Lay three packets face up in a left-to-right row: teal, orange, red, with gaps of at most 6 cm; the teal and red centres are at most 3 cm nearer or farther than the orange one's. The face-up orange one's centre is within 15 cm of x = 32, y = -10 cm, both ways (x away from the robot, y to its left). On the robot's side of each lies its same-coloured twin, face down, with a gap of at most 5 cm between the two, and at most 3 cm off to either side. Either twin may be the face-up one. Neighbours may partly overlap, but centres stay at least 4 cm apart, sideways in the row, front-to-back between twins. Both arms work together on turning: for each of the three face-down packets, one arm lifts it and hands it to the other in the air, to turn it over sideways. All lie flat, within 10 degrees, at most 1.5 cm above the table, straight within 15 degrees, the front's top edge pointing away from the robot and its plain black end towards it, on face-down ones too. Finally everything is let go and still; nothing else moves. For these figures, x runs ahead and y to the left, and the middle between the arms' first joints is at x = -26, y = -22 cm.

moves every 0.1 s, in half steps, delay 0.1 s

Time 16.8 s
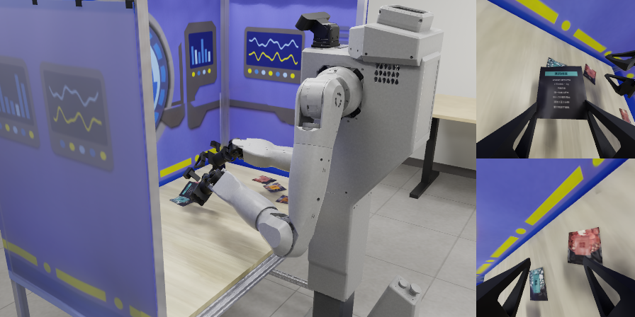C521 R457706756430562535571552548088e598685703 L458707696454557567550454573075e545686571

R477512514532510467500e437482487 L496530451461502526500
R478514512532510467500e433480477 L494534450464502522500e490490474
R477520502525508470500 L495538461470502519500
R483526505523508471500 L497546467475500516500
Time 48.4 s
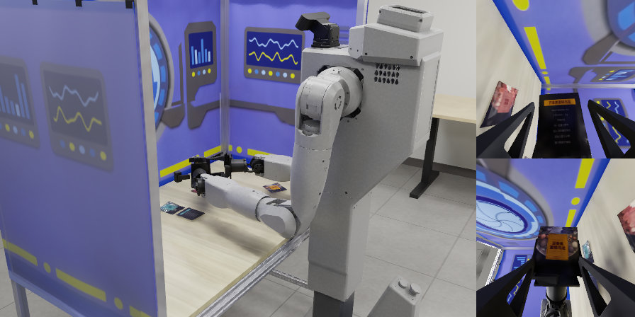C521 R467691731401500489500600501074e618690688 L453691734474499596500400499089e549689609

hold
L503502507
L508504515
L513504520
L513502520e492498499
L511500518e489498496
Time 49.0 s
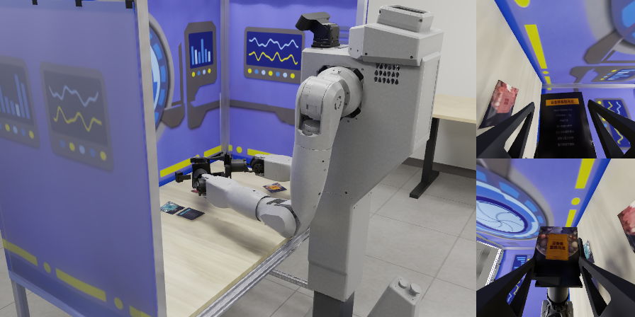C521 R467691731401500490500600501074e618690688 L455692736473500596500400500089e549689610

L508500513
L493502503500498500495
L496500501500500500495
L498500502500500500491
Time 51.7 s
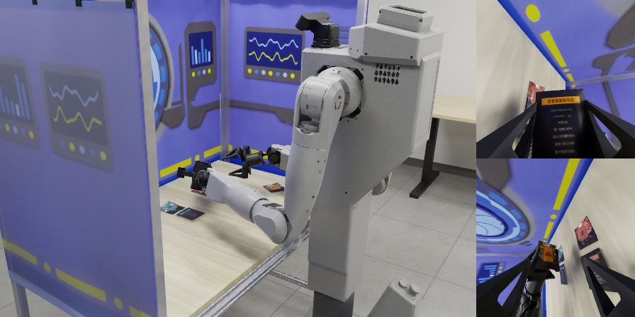C521 R488695743405529505530593522089e635690689 L456699729471528591524410535076e542689596

R570522508531512463500 L511520471459500529500
R569526510531512461500e543494487 L511518473460502530500
R569524510533512463500e539494486 L509518473460502530500
R568524507531514463500 L507518471460500530500e494498485
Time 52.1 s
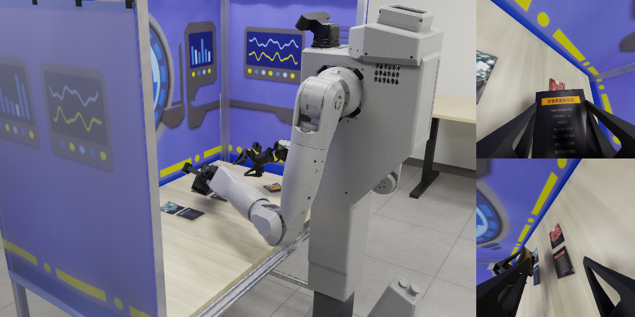C521 R502700746418551524557574537089e644689688 L458705723463548579541431560076e540688590

R568524505529512462500 L509514473460502530500e497498491
R569522512531512463500 L514516476461502528500
R571522514533512463500 L518520479459502528500
R569524512531514461500e510498453 L510524477461502526500
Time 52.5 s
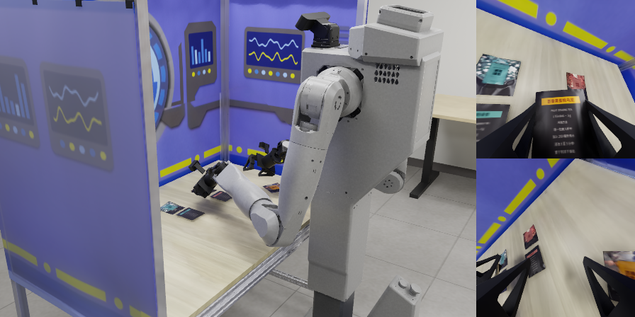C521 R515705749437564544577546544089e649688686 L461710717451561563552462577076e538688588

R569526510529514460500e499500433 L504520478467500525500
R563530500524514466500 L501528482472500522500
R559530502521512469500 L503538484475502518500e515504507
R552536507518506475500e506496450 L504542490482502511500e523506510
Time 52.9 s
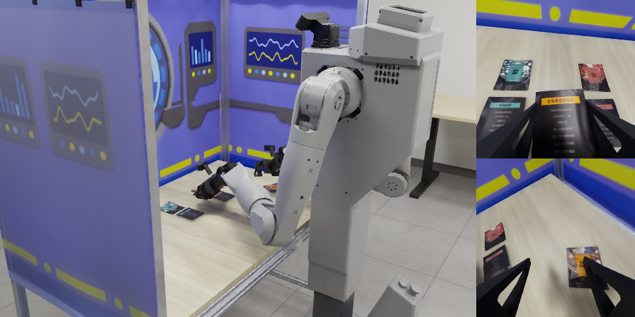C521 R529709751460567563590515541089e651687678 L462714713440564549557491582076e537687587

R549542512515506480500e502494438 L507544493491498505500
R538548502506506489500 L511534498496500501500
R523546494 L506524499
R516530501e494496454 L500516500e519504509
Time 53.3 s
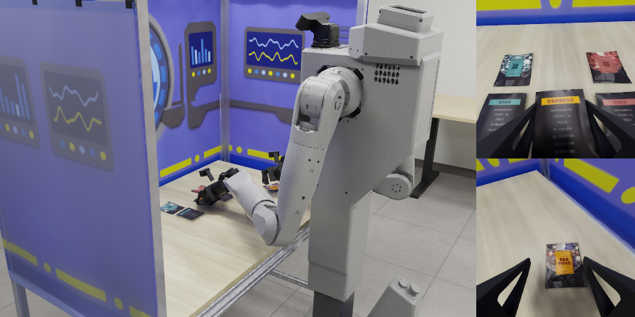C521 R537717753470565570592500539089e652686671 L463721712438565544557499582076e539688588

R517518507e483496442 L500516500e522506512
R515512505 L506516501
R506512491 L511518504
R499506492e488498474 L506510503
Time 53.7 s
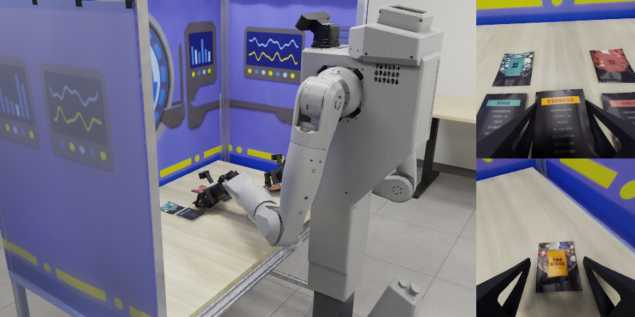C521 R540720755471564571592500538089e651686664 L461724711437564544557500582076e541688589

R502504498e488498476 L502504502
R501504496
R501502496
hold
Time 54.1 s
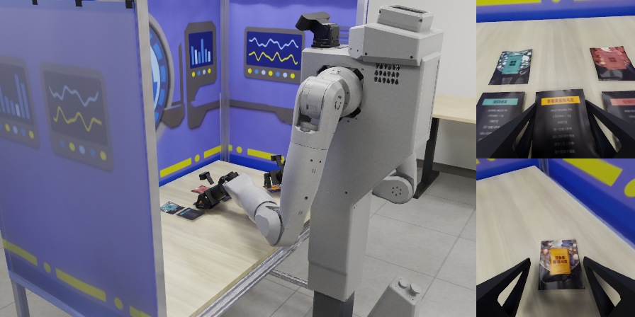C521 R540720755470564570592500539089e650685661 L462725711437564544557500582076e542688589

hold
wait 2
R504506503 L502500500498500500515
R507510505 L500500500498500500515
R508512503e495498483 L500494500500500500511
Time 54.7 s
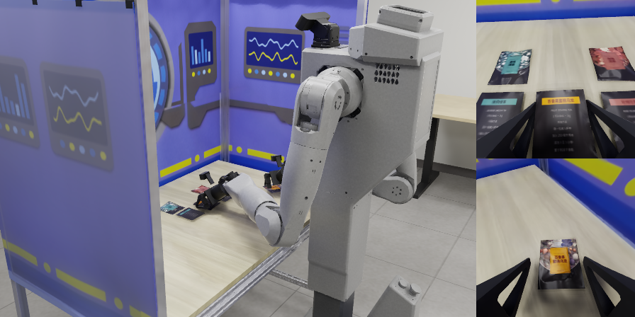C521 R540721754470564570592500539089e650685661 L462725712437564544557500582084e542688589

R508512501e492496476 L500488498
R508512501 L500472498e515504507
R499514496 L500462498e517504509
R498514500 L502452502
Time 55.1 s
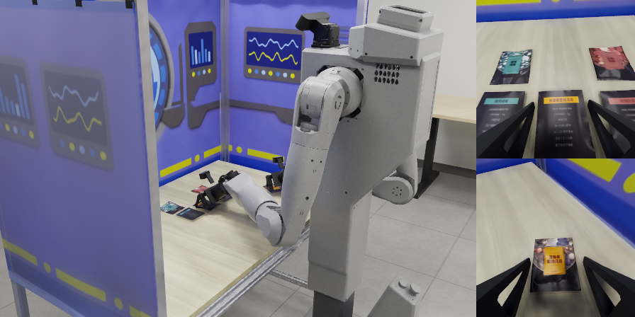C521 R542723756471564571592499539089e650685659 L462723711438565543557500582089e543689589

R498512500 L504454503
R496510499500500500495 L500466500
R496508501500500500495 L498478500
R498506502500500500491 L500492498
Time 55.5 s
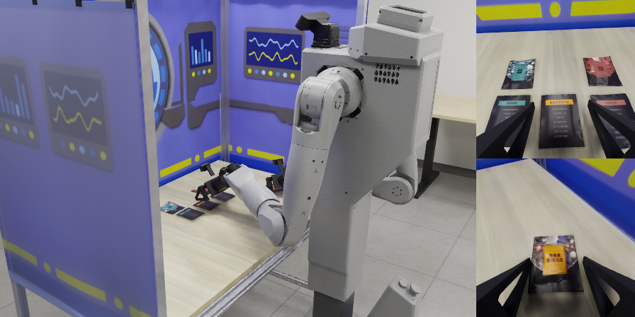C521 R542725755470564570592500539086e650685659 L463715712437564544557500582089e544689590

R502506500500500500491e493500491
R502506498500500500491e494498489 L500496500
R500504498500500500491 L498496500
R500504498498500500492
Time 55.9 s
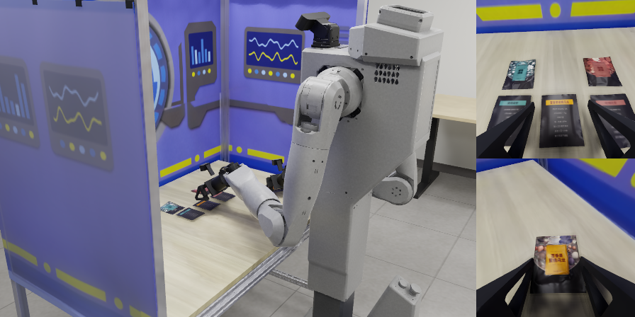C521 R541725755469564571592500540076e649685658 L463715712437565544557500582089e544689590

R502504500498500498493
R502504498500500498494
R502502500500500500495
R502504498500502500495
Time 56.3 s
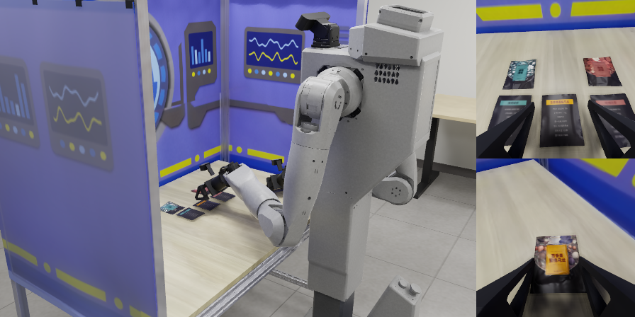C521 R541725755469564570592500540074e649685658 L463715711438565544557500582089e544689590

R502504498500500500505
hold
hold
R500488500 L511500486
R500472500 L518498475
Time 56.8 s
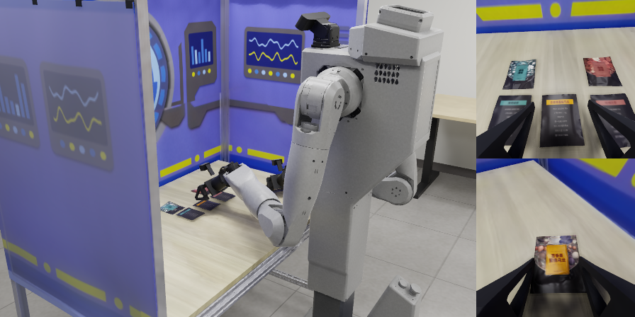C521 R541725755469564571592501540074e649685658 L463715711438565544557500582089e544689590

R479448492500498500500 L537498449
R455428488502494502500 L549504427
R412436479501488504500 L563504401
R375448471503482507500 L573504391e580488396
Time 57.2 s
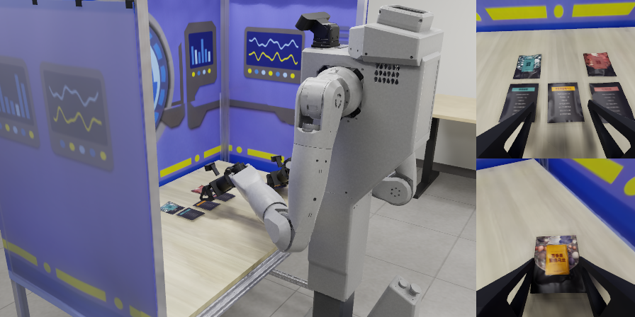C521 R539719753471566569591497542074e646685658 L470712702437564544557499582089e550689580

R362466466501480506500 L579502383e590480389
R368476467501482504500 L585500379e591470380
R419480484503490505500e453510528 L565500414e562474411
R416480482503490505500 L561502415e556468410
